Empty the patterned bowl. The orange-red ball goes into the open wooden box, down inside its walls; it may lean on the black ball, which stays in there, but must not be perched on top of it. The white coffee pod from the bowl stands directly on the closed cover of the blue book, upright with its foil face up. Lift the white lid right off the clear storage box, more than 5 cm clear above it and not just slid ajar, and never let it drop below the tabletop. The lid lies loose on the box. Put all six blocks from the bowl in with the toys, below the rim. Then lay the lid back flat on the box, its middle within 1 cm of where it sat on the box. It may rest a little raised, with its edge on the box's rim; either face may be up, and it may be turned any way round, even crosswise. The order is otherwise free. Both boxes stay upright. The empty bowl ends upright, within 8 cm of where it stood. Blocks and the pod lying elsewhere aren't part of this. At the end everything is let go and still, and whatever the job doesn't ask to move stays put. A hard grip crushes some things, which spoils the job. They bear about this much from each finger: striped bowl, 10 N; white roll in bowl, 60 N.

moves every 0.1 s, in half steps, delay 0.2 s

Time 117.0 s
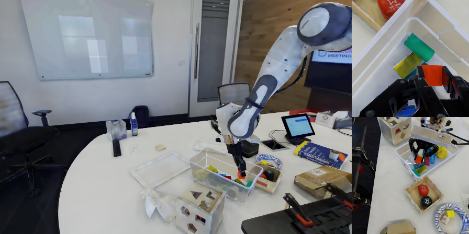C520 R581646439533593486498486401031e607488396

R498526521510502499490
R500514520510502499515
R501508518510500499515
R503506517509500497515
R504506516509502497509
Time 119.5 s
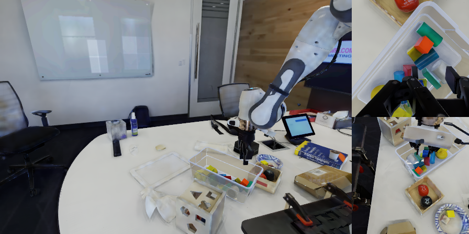C520 R582628444505600499499499400046e623473388

R499504501
R497504503
R499504501
R499504501
R499504501
R499504501
R499504501
R522508520494504497508
R546510539492508494508
R566514556489512491507
R555512547490510490500
R556514551490510490500
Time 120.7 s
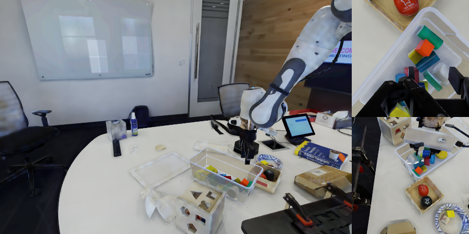C520 R587628447506600497496497400054e624474389

R560514553487510487500
R570512560485512487500
R556510549487510490500
R558516550487510490500
R562522551487510487500
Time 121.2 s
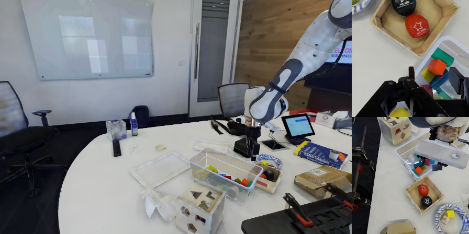C520 R599629457510599491487492401055e628478393

R570524557486512486500
R555520547489510489500
R558522550487510490500
R562524551486512489500
R572526559485512487500
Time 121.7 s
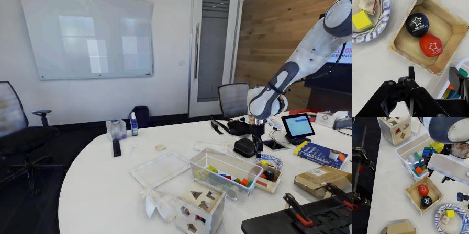C520 R609632464513598486481488403055e630482398

R556522549487510490500
R558524550487510490500
R562526551486512489500
R572526559485512487500
R556522549486510489500
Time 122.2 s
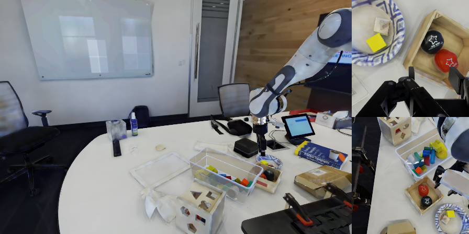C520 R621635473517596478472483406055e633491404

R558524550486510489500
R555524547486510489500
R556522546487510487500
R552522544489510489500
R544518536490508490500
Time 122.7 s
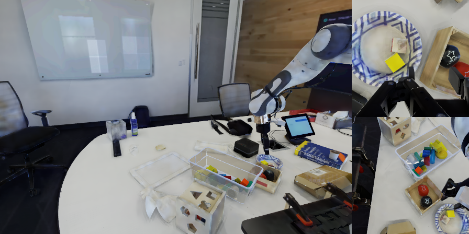C520 R630638480519594472466480408055e634498408

R537520529489508491500
R529518521489508491500
R527518519489506491500
R524516516490506490500
R522516514492506491500
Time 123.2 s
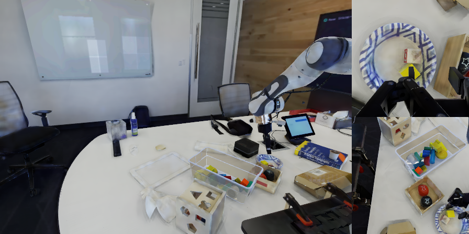C520 R635641485520592467460477411055e635507412

R522514514492506491500
R524514513490506490500
R521510510492506491500
R515508507493504490500
R513504504494502491500
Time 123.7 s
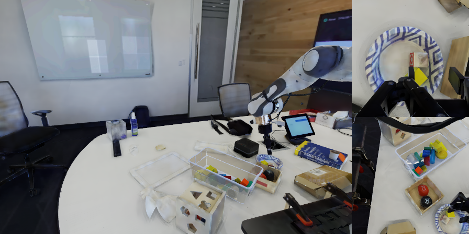C520 R638643487520591464457475413055e635512414

R510502502494502491500
R510500499494502491500
R510498499496502493500
R507500499496500493500
R506500500
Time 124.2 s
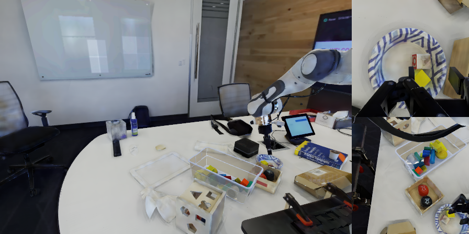C520 R639643488521590463456474414055e635515414

R503502500
hold
hold
hold
hold
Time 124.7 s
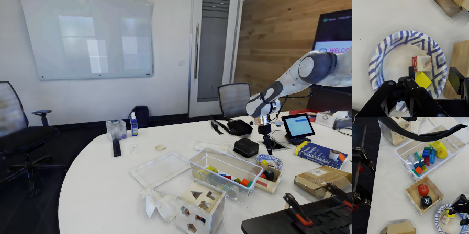C520 R639644488524589461456474414055e633516415

hold
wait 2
R499528499501502499500
R499558499
R497558500503502497500
R501562499
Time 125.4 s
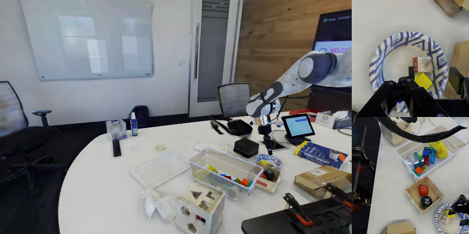C520 R639645487524589461455474415055e633518415

R506560500
R507542507506498497500
R506526511506498497500
R504512516507496499500
R503506517507496499500
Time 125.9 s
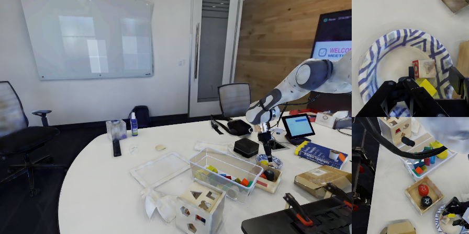C520 R640654484524588459453473416055e633523416

R503506514507496499500
R501506513506496500500
R507520501
R511536492
R514542483
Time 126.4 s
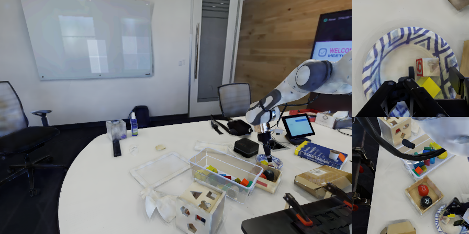C520 R640655486524589461454475415055e633524416

R514544480
R510530485
R506516489
R504504493500500500460
R503498494500500500460
